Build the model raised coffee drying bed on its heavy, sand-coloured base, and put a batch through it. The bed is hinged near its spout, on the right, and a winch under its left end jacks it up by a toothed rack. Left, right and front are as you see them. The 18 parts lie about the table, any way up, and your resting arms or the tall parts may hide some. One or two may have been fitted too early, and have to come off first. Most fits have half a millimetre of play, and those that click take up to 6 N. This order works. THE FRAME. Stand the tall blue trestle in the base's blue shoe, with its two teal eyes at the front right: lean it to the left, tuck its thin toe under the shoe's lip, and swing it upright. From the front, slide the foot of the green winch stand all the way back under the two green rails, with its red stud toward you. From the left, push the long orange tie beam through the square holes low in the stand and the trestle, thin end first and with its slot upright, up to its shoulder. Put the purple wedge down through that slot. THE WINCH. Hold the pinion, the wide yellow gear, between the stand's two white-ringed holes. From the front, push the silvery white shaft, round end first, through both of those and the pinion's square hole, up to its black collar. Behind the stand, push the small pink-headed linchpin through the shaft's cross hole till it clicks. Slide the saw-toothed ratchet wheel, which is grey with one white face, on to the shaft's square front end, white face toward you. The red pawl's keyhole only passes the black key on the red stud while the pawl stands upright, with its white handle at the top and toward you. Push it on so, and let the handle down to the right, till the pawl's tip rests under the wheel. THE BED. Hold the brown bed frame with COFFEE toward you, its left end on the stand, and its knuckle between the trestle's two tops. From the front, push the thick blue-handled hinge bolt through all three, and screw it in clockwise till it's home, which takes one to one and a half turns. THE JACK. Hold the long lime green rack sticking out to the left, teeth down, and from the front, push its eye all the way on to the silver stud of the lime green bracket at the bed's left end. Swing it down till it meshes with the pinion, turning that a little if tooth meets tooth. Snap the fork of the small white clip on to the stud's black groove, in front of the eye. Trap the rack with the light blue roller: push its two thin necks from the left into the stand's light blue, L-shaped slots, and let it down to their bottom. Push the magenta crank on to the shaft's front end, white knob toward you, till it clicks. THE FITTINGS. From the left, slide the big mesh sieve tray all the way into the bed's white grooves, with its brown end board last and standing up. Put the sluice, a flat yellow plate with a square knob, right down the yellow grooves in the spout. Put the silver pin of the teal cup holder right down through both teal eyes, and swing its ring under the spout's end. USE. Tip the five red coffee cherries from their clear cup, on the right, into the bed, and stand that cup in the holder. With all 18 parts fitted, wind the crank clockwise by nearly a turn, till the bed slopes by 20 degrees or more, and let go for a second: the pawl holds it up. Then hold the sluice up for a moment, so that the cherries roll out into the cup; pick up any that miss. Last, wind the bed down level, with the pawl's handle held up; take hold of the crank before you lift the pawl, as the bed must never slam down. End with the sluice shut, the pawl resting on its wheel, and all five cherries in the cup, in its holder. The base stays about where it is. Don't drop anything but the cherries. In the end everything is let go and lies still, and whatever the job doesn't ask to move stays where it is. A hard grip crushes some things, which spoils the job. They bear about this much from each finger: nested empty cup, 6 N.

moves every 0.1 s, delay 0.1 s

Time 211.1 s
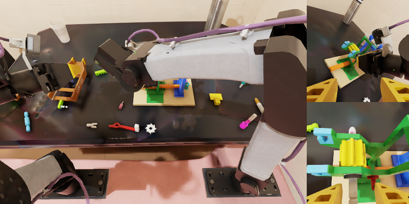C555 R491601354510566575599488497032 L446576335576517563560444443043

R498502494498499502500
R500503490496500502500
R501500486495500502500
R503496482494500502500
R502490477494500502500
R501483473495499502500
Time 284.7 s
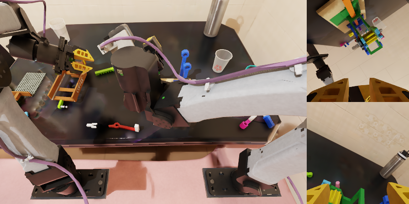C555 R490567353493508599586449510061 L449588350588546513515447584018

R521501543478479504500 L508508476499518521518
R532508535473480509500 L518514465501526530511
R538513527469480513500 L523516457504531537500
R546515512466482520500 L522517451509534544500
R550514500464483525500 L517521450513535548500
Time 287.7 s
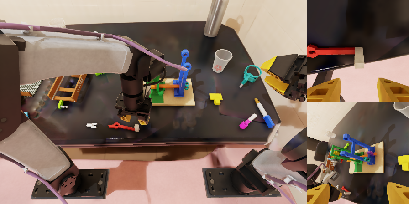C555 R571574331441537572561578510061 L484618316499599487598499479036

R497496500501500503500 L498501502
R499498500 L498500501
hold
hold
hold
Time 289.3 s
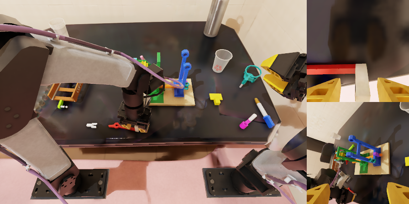C555 R570573331440534572558580511061 L483629315498599488597499477036

hold
hold
hold
hold
L500499500500499501464
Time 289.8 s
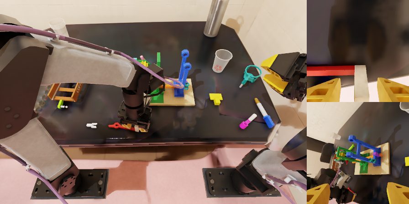C555 R570573331440534572558580511061 L483629316498599489597499477036

L500499500500499501464
L500499500500499500485
L500499500500499500489
L500499500500500500489
L500499500500500500489
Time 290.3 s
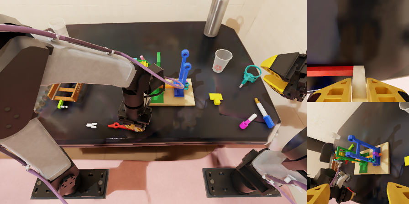C555 R570573331440534572559580511061 L483629316498599489597500478012

L497496497498500502490
L494494493496500503490
L494484494497500503490
L496474496
L502471502500500499490
L506470506503500497490
L504477504503500497490
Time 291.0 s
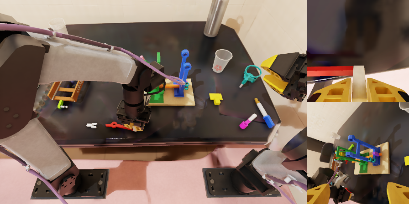C555 R570573331440534572559580511061 L483625315496599487597501478012

L502482502502500498490
L500486500
L501487501
L501487502
L502487502
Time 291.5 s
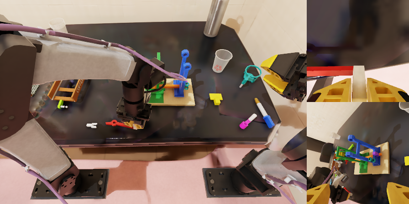C555 R570573331440534572559580511061 L483623315496599487597501478013

L502489502
L501493501
L499498500
L499500499
hold
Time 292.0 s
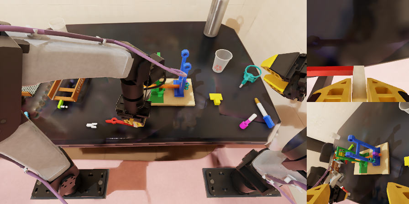C555 R570573331440534572559580511061 L483620315497599488598500478013

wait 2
L497497497499500501490
L494494494497500503490
L493481494497499504490
L493470495498498504490
L499458500503497503490
L503453503507495503490
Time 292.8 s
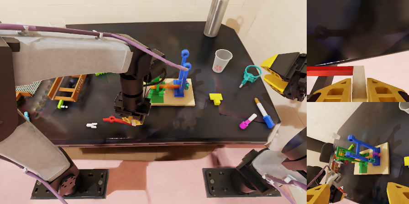C555 R570573331440534572559580511061 L483612315496599488598502479013

L512451503511495502490
L519453503514495501490
L522461505516495499490
L523468509517494497490
L524477516520492495490
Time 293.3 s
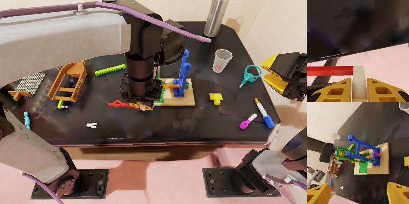C555 R570573331440534572559580511061 L492594317500600507598502482013

L528481521522491492490
L537482531528488485490
L547480542534486478490
L555477548539482471490
L556477549541480467490
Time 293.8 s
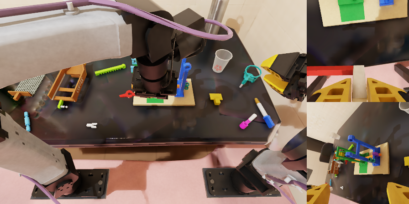C555 R570573331440534572559580511061 L503587324510593536599492492013

L552477547542476461490
L549472545543473455490
L536466538541471448490
L526459532539470444490
L509455523535469440490
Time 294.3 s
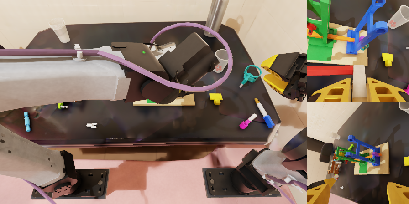C555 R570573331440534572559580511061 L515588333526560576589455505013

L498452516533469437490
L483458506528471436490
L472464499524473437490
L466471495519477442490
L465476493515481447490
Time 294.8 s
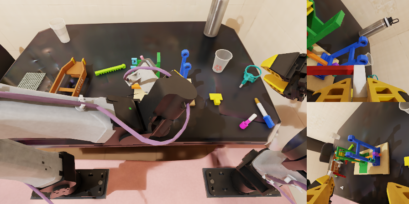C555 R570573331440534572559580511061 L509584334523519596547412506013

L469481494512486453490
L474487495509490459490
L481492502507495466490
L488498508505498473490
L491507521504499483490
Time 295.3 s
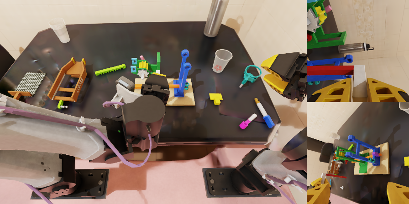C555 R570573331440534572559580511061 L501582332515501599508400500013

L491512532503498490490
L493511531502499494490
L496508524502500496490
L502501512502503495490
L505499506502504495490
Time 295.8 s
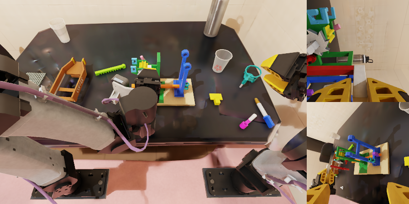C555 R570573331440534572559580511061 L495587343506501600505400501013

L506497502503504495490
L506497502503504496490
L505497502503503496490
L505498502502503497490
L504498501502503497490
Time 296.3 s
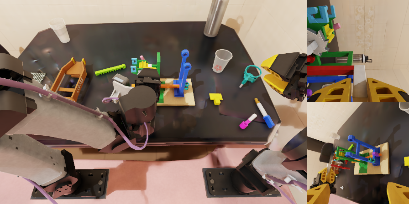C555 R570573331440534572559580511061 L496587343508501600503400500013

L502497501502502497490
L501497500
hold
hold
hold
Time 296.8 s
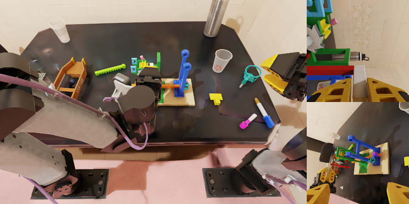C555 R570573331440534572559580511061 L497586344510498599499400498013

L499502500
L499503500
L499503500
L499503500
L499502500
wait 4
L501503502499502501490
L503504503499504500490
L502505506499503500490
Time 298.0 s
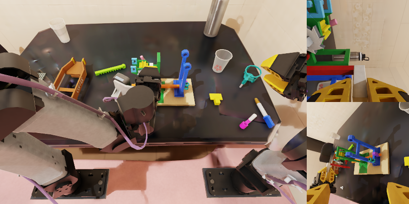C555 R570573331440534572559580511061 L497586344511498599500400498013

L500506508
L501504506
L501501503
L503499499
L502499499
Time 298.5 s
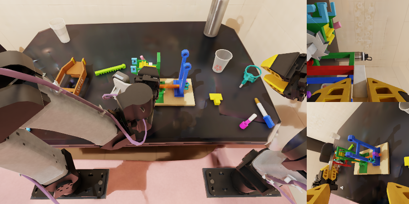C555 R570573331440534572559580511061 L496588346512500599502400500013

L502499499
L502498499
L502498499
L502498500
L501498500
L501498500
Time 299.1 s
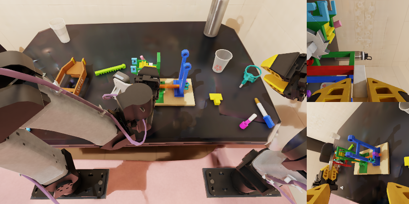C555 R570573331440534572559580511061 L496588346513500599501400500013

L501498500
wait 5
L501499500
L502498501
L502498502
L502497504
L502497505
L502497504
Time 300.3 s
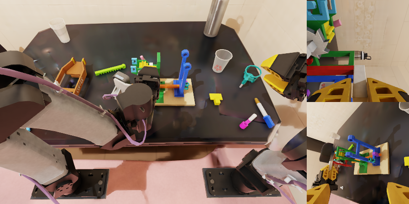C555 R570573331440534572559580511061 L497588346513500599500400500013

L502497504
L501497504
L501496504
L501496503
L501497502
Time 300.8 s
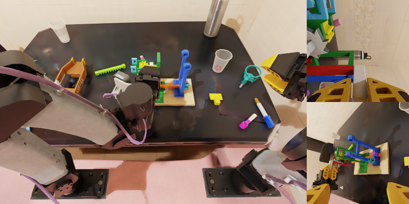C555 R570573331440534572559580511061 L497588347513499599499400499013

hold
hold
hold
hold
hold
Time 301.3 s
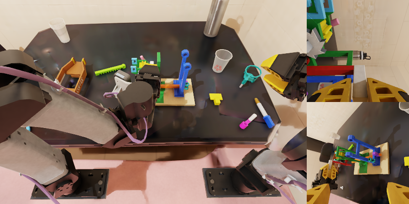C555 R570573331440534572559580511061 L497587347513499599500400499013

L501499501500501500490
L502499502
L502499505501502500490
L501499507
L499499509
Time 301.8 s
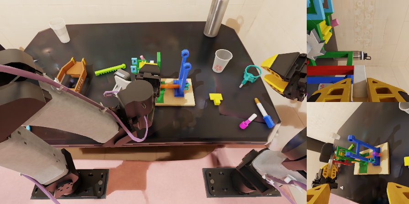C555 R570573331440534572559580511061 L497588349513500599500400500013

L498498508501500499490
L499499505
L499499502
hold
hold
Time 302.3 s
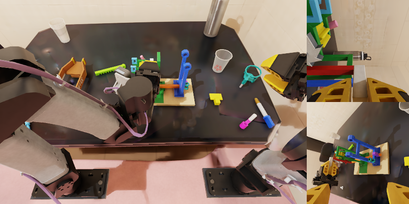C555 R570573331440534572559580511061 L497588351514500599500400500012

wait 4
L500502500500500504490
L502506500498501509490
L504506500499500516490
L506507501499499523490
L510508501499499531490
L513509501499498536490
L516511501499498539490
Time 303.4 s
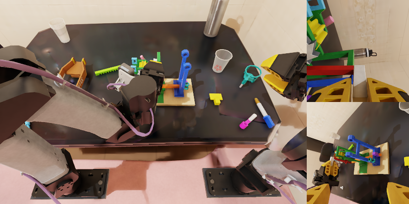C555 R570573331440534572559580511061 L501588351516502599521402499012

L516512501499498540490
L515514501500498541490
L514515501500498541490
L513516500500498541490
L512517501500498541490
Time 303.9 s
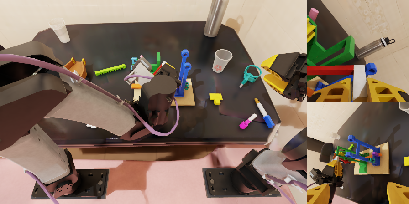C555 R570573331440534572559580511061 L508592350513508599560420498012

L510518501500498541490
L509519500500498541490
L507520500501499541490
L506520500501499541490
L505521500501499541490
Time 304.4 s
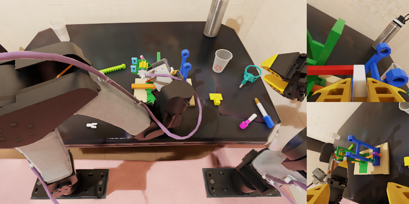C555 R570573331440534572559580511061 L514598350509512599589455497012

L503521501501499540490
L501520501501499540490
L500520501501499540490
L498520501500498537490
L497519501501498533490
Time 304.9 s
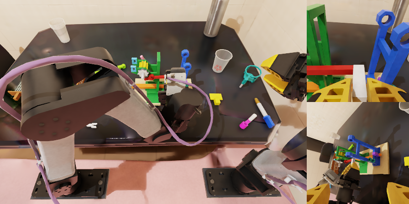C555 R570573331440534572559580511061 L516607350503515599600499497012

L497516501500499525490
L497513500500499519490
L497508500500499511490
L498506500500500507490
L498504500500500504490
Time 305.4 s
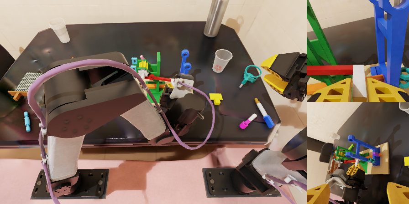C555 R570573331440534572559580511061 L515611350500515599598520497012

L498503500
L498503500
L498503500
L498502500
L498502500
R498499497500499500500 L499502500500500501490
R495499494500498500500 L499501500
R503503493499498495500 L499501500500500500525
R511507492498498491500 L499501500500500500525
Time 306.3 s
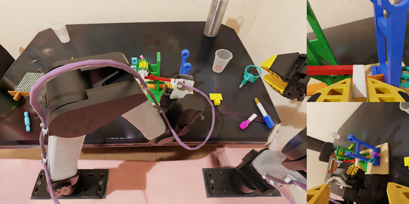C555 R570573330440535572560579513061 L515611350500515599598521497017

R519519492496498484474 L497501498500499500520
R522530492495497479474 L497502493500498501500
R528545490492495471486 L495502486499497502500
R537557490491494464500 L493502480499496502500
R549569486487495458500 L493502470499497503500
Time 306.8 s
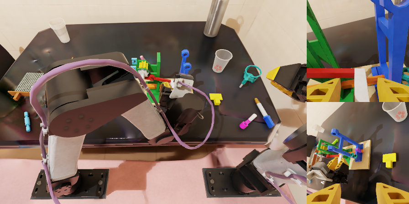C555 R578581328449552569579561512036 L515612350499515599598521498036

R557576482484496454500 L493499464499498503500
R563573478482497454500 L490494464499497504500
R566568476482498455500 L487487467499496503500
R563557479483500460500 L487482473499496503494
R558551482485501465500 L488480477499497505494
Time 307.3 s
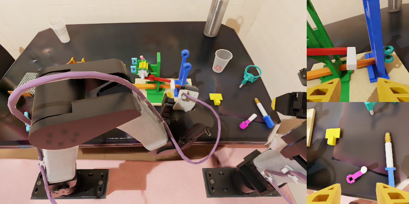C555 R596606321481581556598518507036 L517611338502518598597523494034

R542545490489502475500 L488480485497497508500
R529543496492502483500 L488478491496497509500
R514537499493500491500 L485474500493497511500
R504531500494500496500 L482472506489498513500
R501521501496499497500 L473468515484498515500
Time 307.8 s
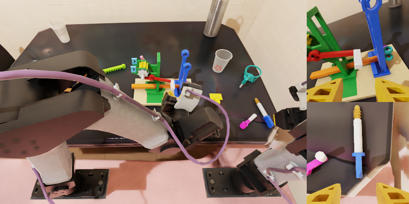C555 R604619319495588548600502507036 L516604337499525597595531493031

R502514499497501498500 L465465522480497515500
R504510498497502498500 L456460525480496512500
R503509497497502499500 L453457523481496509500
R501510497497502499500 L452465515481498508500
R501510497497502500500 L453473508481499508500
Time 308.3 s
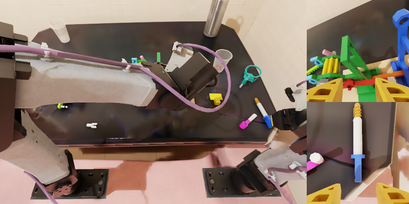C555 R604621320496588548600500507036 L503587352490544589594535494031

R500508497497501500500 L453482502481500508500
R501505498 L452486499481500507500
R501502499 L452488497482500504500
L453488496483501502500
L454491494484502500500
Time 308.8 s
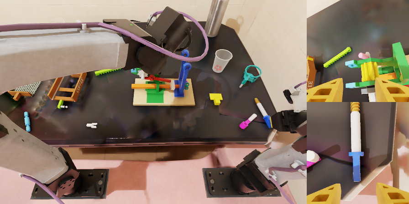C555 R605623319497589545600500506036 L486583357484561578593536491031

L455494493483502499500
L454498493484502498500
L454500494485502496500
L455505493486504494500
L458508493487505492500
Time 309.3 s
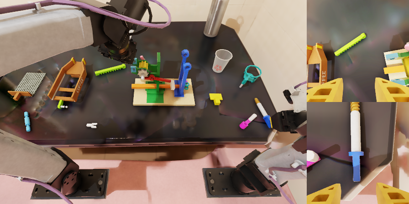C555 R605623319497589545600500506036 L466583361484575565595530489031

L459517493489507490500
L459526492489508489500
L452532492492508486500
L449530495497507484500
L450528493501504485500
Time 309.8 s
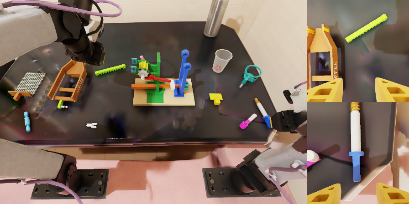C555 R605623319497589545600500506036 L440595361493585552598514489031

L455525493505503487500
L468522496507503490500
L476520500507502492500
L490519506506502495500
L498524510504502496500
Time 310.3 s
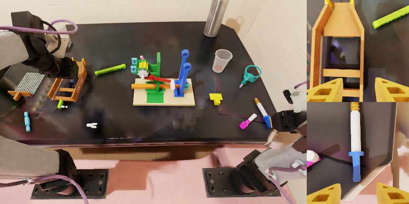C555 R605623319497589545600500506036 L421606359500584555600503495031

L506528506500503496500
L509528501497503496500
L509517499498503497500
L508509497499502498500
L508505496
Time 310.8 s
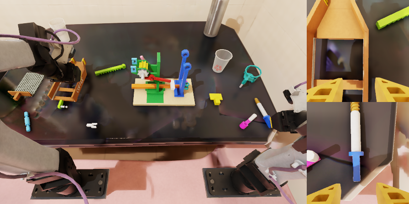C555 R605623319497589545600500506036 L421614362502584554600501494031

L508505495
L508506494499502498500
L508506493498502498500
L507504494
L505501497
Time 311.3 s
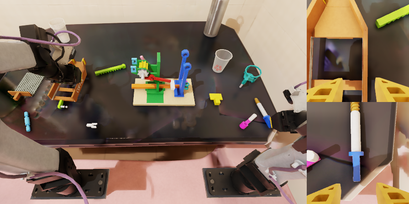C555 R605623319497589545600500506036 L421615361503584553600500493031

L505500498
L504500497
L503499498
L501499498
L501498498
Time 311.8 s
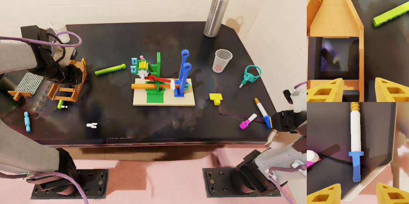C555 R605623319497589545600500506036 L422615361505585553600500492031

L501498498
L500498498
L500498499
L500498500
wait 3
R505501505502501498500 L499499507503500501500
R510503510503502495500 L498499513506500501500
R508513515503502496500 L499509519505500501500
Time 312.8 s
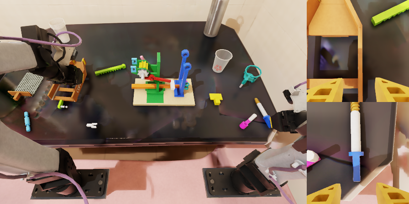C555 R605623320497589546600500507036 L423615361505585553600500492031

R505522519503501497500 L501520524504500501500
R500526515500501500500 L502529520500500500500
R498524510499501501500 L501534514497500499500
R503513506 L498523510
R506505504501502497500 L497513508
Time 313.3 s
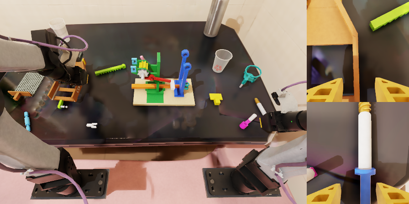C555 R602633324492589545600504509036 L424622365506585552599499489031

R508500503501502496500 L497508507
R507500502500502497500 L497507506
R505500501500502498500 L498508506
R505500500 L498508505
R504500500 L498508504
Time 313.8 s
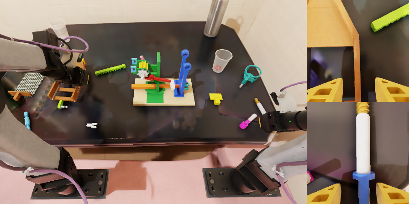C555 R603633325494589546600502508036 L424623366506584553599500490031

R504501499 L498505502
R503501499 L498502501
L499501500
hold
L499502499
